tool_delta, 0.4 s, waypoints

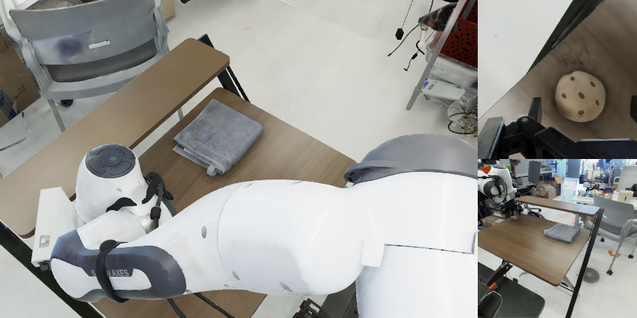R -296 785 311, -33 94 -5, -18 -1 98, 89. Camera 812, 0 81 58, 100 0 0

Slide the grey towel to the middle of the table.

R468532428500500503496
